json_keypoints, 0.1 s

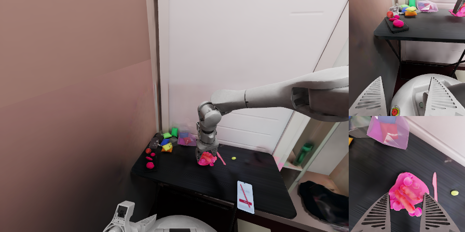R 435 -152 57, 23 -12 -96, 20 -96 17, 83. L 188 168 -22, 69 -15 -71, -21 -98 0, 119. Base. Camera -121 24 645, 86 0 -50, -1 -100 0
{"right": {"points": [406.9, -137.6, 172.9, 424.7, -102.8, 48.3, 445.5, -202.0, 66.0]}, "left": {"points": [105.5, 185.5, 62.9, 173.6, 99.8, -22.3, 202.9, 235.6, -22.1]}, "base": [0.0, 0.0, 0.000]}

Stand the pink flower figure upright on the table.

{"right": {"points": [404.7, -126.8, 150.7, 421.5, -92.5, 26.1, 442.6, -190.7, 43.6]}, "left": {"points": [105.6, 185.5, 62.9, 173.6, 99.8, -22.3, 202.8, 235.7, -22.3]}}
